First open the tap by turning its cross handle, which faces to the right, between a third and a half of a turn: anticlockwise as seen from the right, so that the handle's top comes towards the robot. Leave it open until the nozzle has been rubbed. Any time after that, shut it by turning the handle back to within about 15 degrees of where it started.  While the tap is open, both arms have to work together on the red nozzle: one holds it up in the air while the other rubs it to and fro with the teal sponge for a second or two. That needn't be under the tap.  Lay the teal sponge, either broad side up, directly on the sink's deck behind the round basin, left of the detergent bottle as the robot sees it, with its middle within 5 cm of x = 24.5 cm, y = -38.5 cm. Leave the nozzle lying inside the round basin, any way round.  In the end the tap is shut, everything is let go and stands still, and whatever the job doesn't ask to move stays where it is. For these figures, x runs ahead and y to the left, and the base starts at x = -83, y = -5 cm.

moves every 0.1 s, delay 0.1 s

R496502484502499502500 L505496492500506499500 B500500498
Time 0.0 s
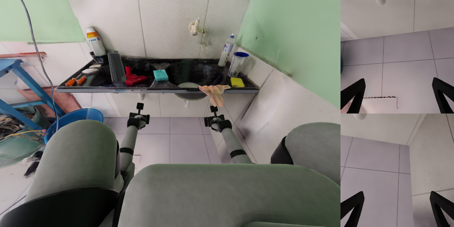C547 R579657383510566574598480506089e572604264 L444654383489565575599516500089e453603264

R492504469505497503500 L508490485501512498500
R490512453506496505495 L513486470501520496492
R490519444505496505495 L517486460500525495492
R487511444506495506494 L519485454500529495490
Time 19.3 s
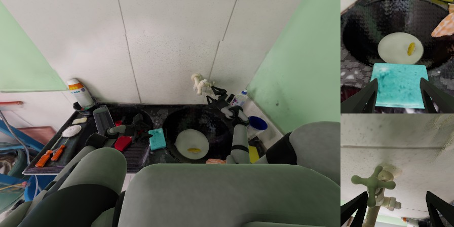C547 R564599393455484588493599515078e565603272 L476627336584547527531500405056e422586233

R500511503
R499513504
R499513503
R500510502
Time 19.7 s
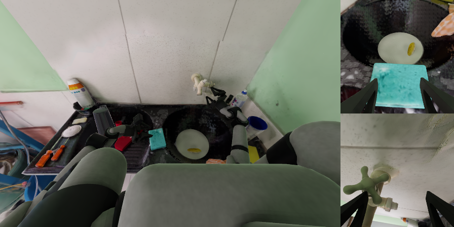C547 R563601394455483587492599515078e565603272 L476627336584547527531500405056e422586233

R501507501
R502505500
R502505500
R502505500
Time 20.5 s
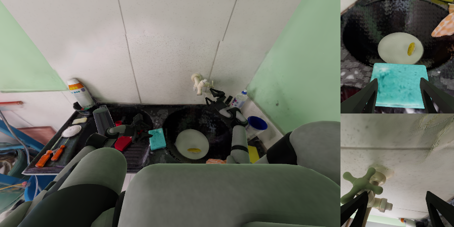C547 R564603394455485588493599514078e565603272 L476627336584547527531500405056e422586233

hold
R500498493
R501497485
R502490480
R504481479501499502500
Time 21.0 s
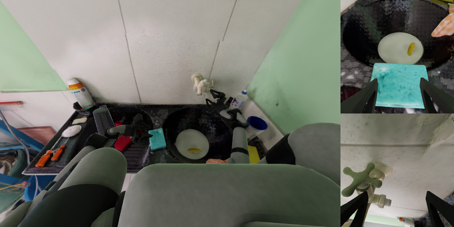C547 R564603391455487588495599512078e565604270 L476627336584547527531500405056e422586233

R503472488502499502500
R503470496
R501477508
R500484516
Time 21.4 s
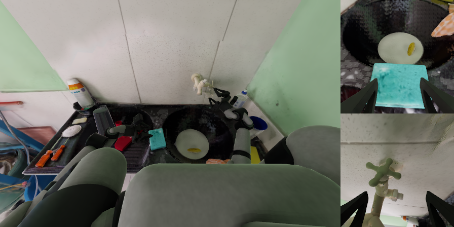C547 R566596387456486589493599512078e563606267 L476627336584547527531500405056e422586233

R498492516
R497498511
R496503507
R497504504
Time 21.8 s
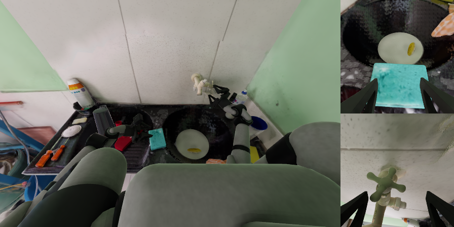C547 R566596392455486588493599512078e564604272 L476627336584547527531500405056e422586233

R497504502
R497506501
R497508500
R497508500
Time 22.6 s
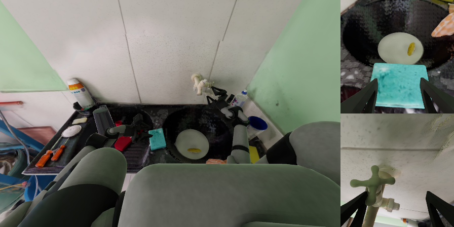C547 R565599394455483588493599515078e565603272 L476627336584547527531500405056e422586233

R498505499
R498505499
R498505499
R499505499
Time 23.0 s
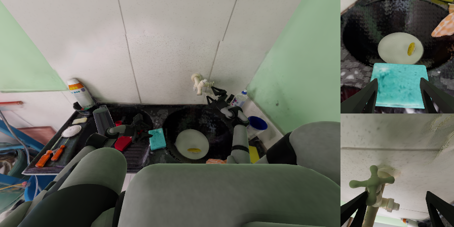C547 R564599394455483588493599515078e565603272 L476627336584547527531500405056e422586233

R499504499
R499503499
hold
hold
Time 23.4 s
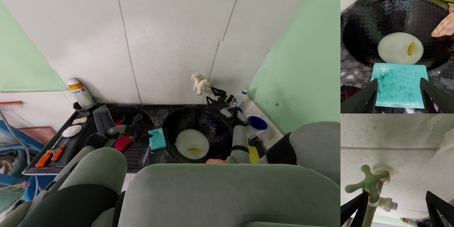C547 R564601394455484588493599515078e565603272 L476627336584547527531500405056e422586233

hold
R500498500
R500498500
R500498500
R500498500
R500498500
R500498500
R500498500
R500498500
R500498500
R500498500
R500498500
R500498500
R500498500
R500498500
hold
R501498494 L504517503499501500500
R501497489 L509535505499502500500
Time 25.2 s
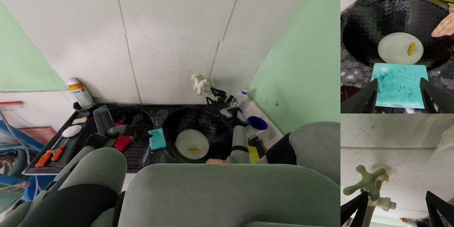C547 R564601393455485588493599514078e565604271 L476629335584547527530500405056e422587234

R500497479 L507536506
R501495474 L504522509502501500500
R489509468501493500500 L501513509
R477523465500487499500 L499511506
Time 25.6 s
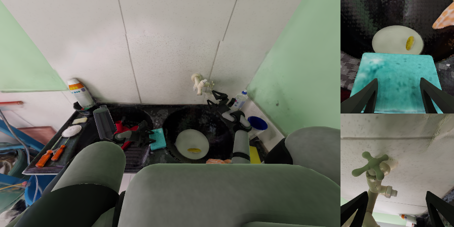C547 R563602385453486587494599513078e564607264 L479642336585547524529498404056e425590238

R473528463500484499500 L501511501
R470529463499482499500 L501512501
R470528464499482498500 L504509504500499500500
R469529464499483498500 L507507506
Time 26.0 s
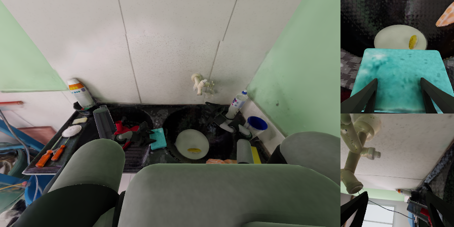C547 R552613370435488575493599510078e568608256 L479645338585546525528500404056e427592241

R467529465499482498500 L510506508499496501500
R466529467499482498500 L511506510498495501500
R466526470499482498490 L511506509498496501500
R464525472499481499490 L510506507499497501500
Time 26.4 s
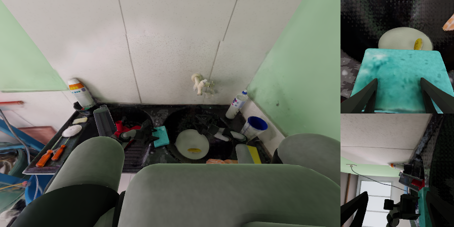C547 R537627356418493556495600506076e574607253 L483645342584546529532500405056e429594243

R463524475499480498488 L505506503
R464520480500481498493 L501506500
R463518482501481498489 L499505498
R462520482500481498493 L499505498
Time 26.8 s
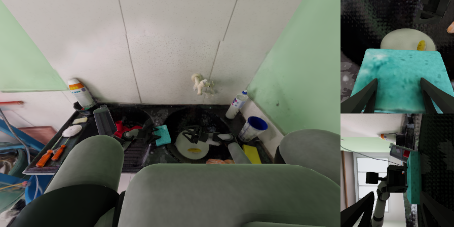C547 R520639344405497531497600501060e579604258 L485645344584546530534501406056e430595244

R468516487501484499491 L499505498
R473512492501487500495 L500505498
R485501499502493501500 L499504498
R495494505 L499504498
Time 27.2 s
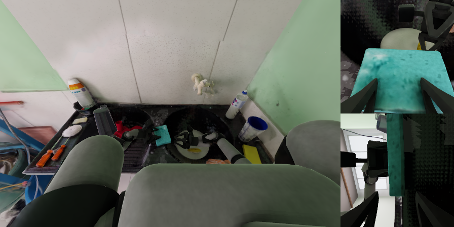C547 R507649336400500509500600499050e579600268 L485646344583546530534501406056e430595244

R501492507 L500503498
R501493506 L500503499
R501494505 L500503499
R501494505 L500503498
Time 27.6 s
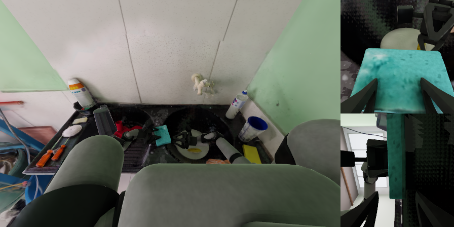C547 R506649336400500508500600499050e578600269 L485646344583546530534500406056e431595244

R501495504 L499502498
R501497502 L499503498
L500502499
L500502499
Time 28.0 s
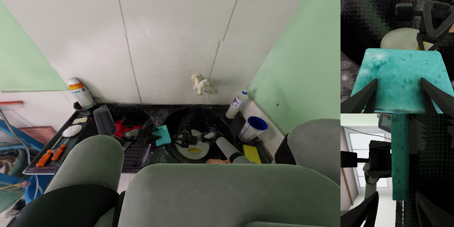C547 R506648337400499508499600500050e578600270 L485646344583546530534500406056e431595244

L499503498
R491501501500501500500 L499502498
R483503501500502500500 L500503498
R482503500 L500502499
R484504497499501500500 L500502499
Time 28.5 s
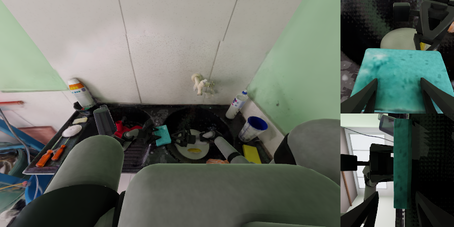C547 R503647339400498510498600502050e576600270 L485646344583546530534500406056e431595244

R487504498 L499503498
R488504498 L499503498
R491503498 L499502498
R492504497 L500502499
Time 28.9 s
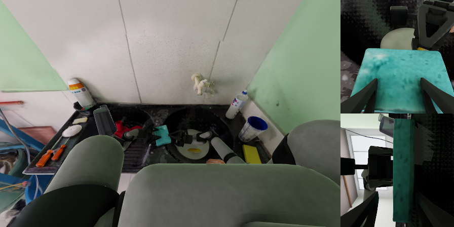C547 R499647339401498511498600502050e573602270 L485646344583546530534500406056e431595244

R491504497 L500502499
R490504497 L499502499
R490503497 L499503498
R492503497 L499503498
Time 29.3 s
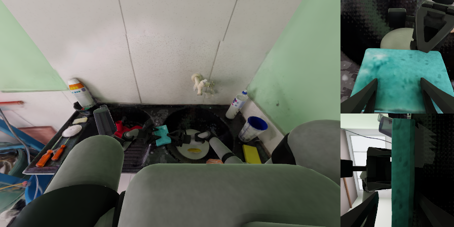C547 R496647340401498511498600502050e572602270 L485646344583546530534500406056e431595244

R495503497499500499460 L500502498
R497504496499500499460 L499502499
R498503496499500499464 L500502499
R497499496498500501484 L499503499
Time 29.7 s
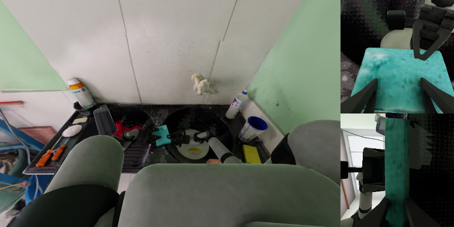C547 R496649340401500511500600502016e571602270 L486646344584546530534500406056e431595244

R498500496498500501485 L499503499
R497500496499499500485 L498503498
R498500497 L498503499
R498500497 L499503499
R498499497 L499503499
R498499498 L498503498
R498499498 L498503499
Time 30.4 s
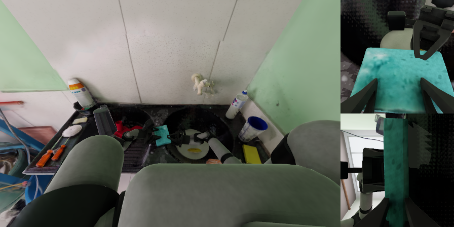C547 R496649340401500512500600501016e571602270 L486646344584546530534500406056e430594243

R498499497 L499503499
R498499498 L499503499
R498499498 L498503499
R498499498 L498503499
R498499498 L488484498498494502500
R498499498 L477466497496488503500
R501490499 L468461498497486504500
R504480501 L467467499497485503500
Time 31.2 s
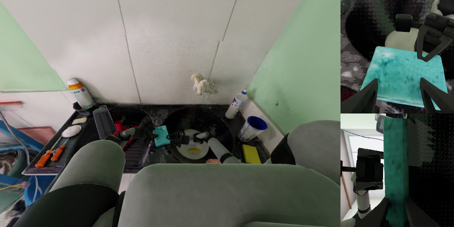C547 R494648338400499510499600500016e570602269 L479638344578550538545497411056e427592238

R508473506 L468483500496484503500
R513474510 L471495501496483503500
R516478514500508499490 L470501504496482503500
R517481518500515500490 L469501506497482503500
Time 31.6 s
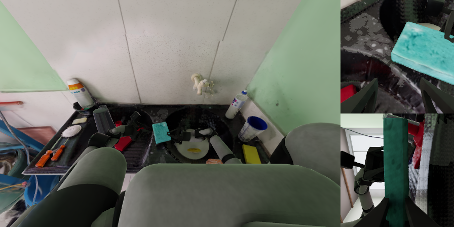C547 R496638340401499511499600500016e570604265 L464634345563558552566496425056e426590232

R519483521500518500490 L466501508498482503500
R520483523500519500490 L467501508498483503500
R523480528501520501490e485507483 L466502509498482503500e503502502
R524479530501520501490e485505486 L464501510498481503500e503503505
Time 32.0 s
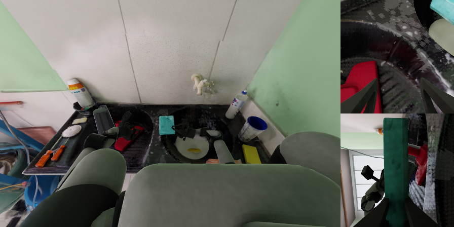C547 R503630347406500534500600500016e564609256 L450637347544564563583496445056e429593230

R526481529500520500490 L463501510497482503500
R527480531500521500490 L463498512498482503500
R522482526500518500490 L463498512498482504500
R520485523500515500490 L464499512498482504500
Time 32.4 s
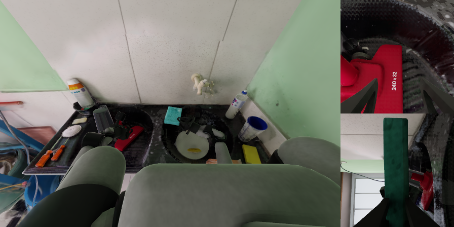C547 R512623358418499557499600500016e557611252 L435641349523571567595498469056e431595233

R514491514500509500490 L464499512499482504500
R509496507500504500490 L463499512499482504500
R507500503 L470500510498485502500
R507500503 L475498511499487502500
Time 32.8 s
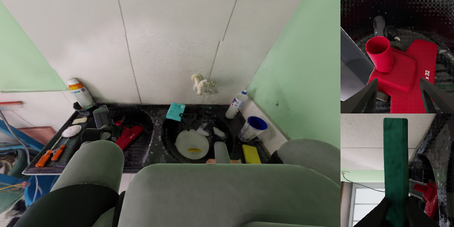C547 R515620362423499563499600501016e554611251 L419644352500575566600504495056e435598238

R506500503 L487494509501493502500
R506500503 L498494506
R504500503 L501494504
R503499502 L501494504
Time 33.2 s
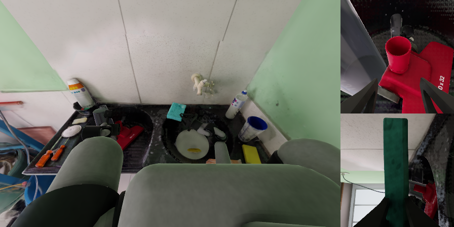C547 R516620362423499564499600500016e554611251 L414644353493576565600506504056e436599242

R502499501 L501494503
L501494504
L501495503
L501496502
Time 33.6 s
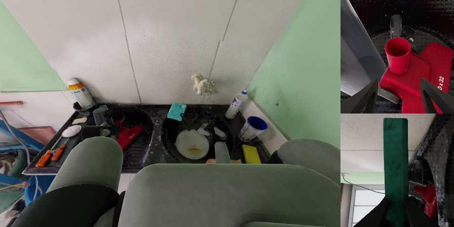C547 R516620362424499565499600500016e554611251 L414644354493576565600506504056e436599242

L501497501
hold
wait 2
L499507513499499499500
L499514524498497498500
